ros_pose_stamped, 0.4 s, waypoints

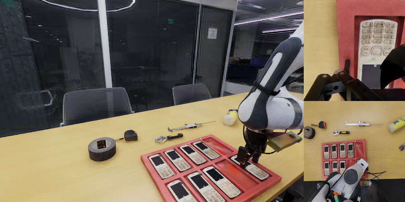R 348 -120 28, -1 0 -100, 0 100 0, 73. Camera 67 458 473, 86 -40 -31, -42 -91 0
pose: {position: {x: 0.3482, y: -0.1198, z: 0.0278}, orientation: {x: 0.001, y: -1.000, z: -0.002, w: 0.004}}
gripper: {position: 0.0733}

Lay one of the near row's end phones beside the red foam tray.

pose: {position: {x: 0.3457, y: -0.1176, z: 0.0303}, orientation: {x: 0.002, y: -1.000, z: -0.004, w: 0.003}}
gripper: {position: 0.0734}
